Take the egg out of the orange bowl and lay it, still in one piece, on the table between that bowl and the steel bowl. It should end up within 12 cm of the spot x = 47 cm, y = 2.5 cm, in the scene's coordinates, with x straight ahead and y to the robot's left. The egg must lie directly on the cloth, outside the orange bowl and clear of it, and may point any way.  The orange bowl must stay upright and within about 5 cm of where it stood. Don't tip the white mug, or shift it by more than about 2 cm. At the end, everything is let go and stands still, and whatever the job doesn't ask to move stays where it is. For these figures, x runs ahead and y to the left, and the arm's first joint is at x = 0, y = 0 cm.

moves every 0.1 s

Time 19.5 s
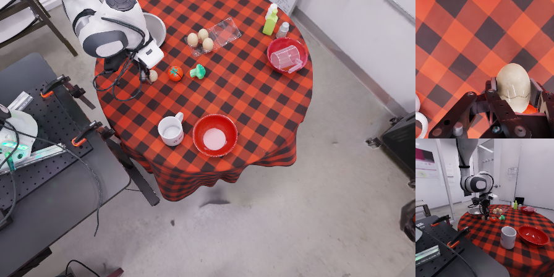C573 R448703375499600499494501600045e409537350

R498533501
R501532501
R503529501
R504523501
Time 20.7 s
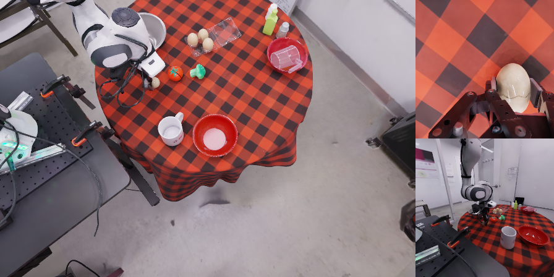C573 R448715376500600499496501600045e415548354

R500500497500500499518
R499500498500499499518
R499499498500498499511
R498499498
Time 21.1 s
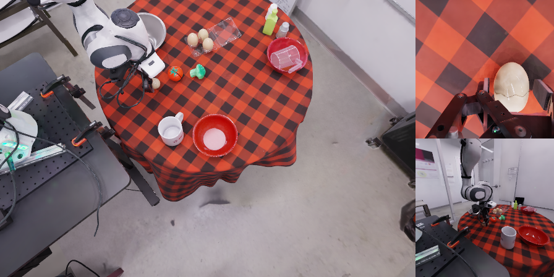C573 R449716376501600499497501600062e415549355

R498499498
R498499499
R499499499
hold
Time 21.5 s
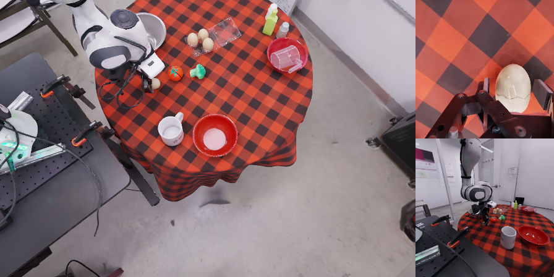C573 R448716375501600499496501600062e415549355

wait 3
R500492500
R500485500
R500470500
R499455499
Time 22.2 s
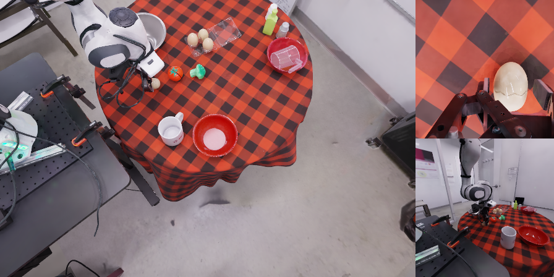C573 R448714376502600500495501600062e414548354

R498441498
R496433496
R494437495498501503500
R493444495498501503500
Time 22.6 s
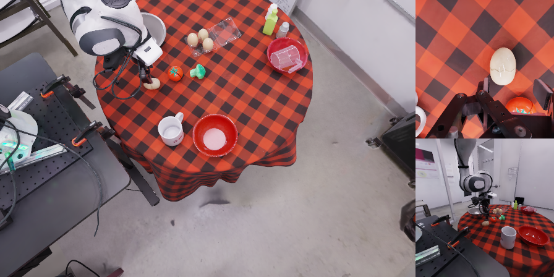C573 R450698377503600500495500600062e406535350

R492462494499501503500
R492477494499501503500
R492489493498502503500
R494495493498502503500
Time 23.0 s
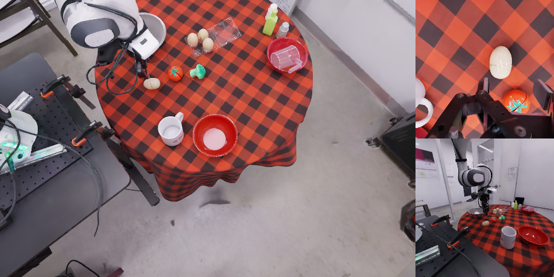C573 R449691376503600500494500600062e401529347

R496496495498502503500
R497496496498501502500
R498495498
R499495500
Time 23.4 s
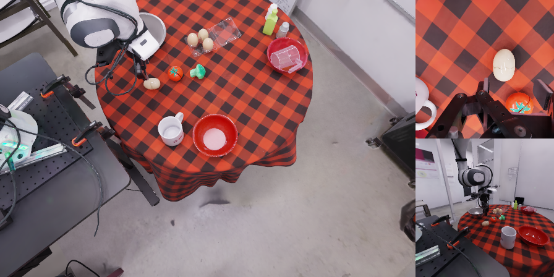C573 R448691375501600499495501600062e401528347

R499497501
hold
hold
hold
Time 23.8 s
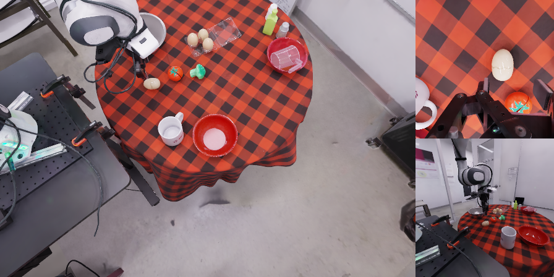C573 R448690376501600499496501600062e400528347

R501501498
hold
hold
hold
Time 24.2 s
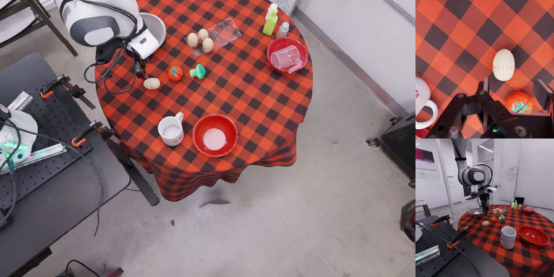C573 R448690375501600498495502600062e400528347

hold
hold
hold
hold
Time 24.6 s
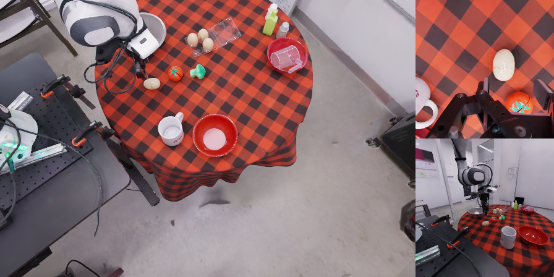C573 R448690375501600498495502600062e400528347

hold
hold
hold
hold
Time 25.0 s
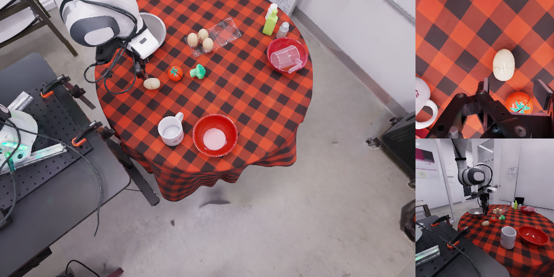C573 R448690375501600498495502600062e400528347

hold
hold
hold
hold
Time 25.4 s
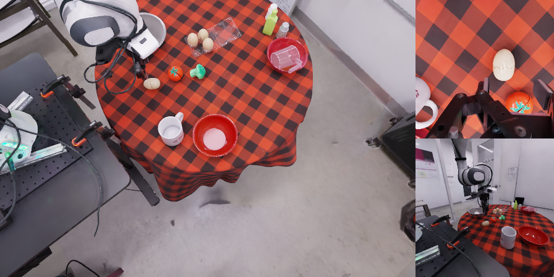C573 R448690375501600498495502600062e400528347

done
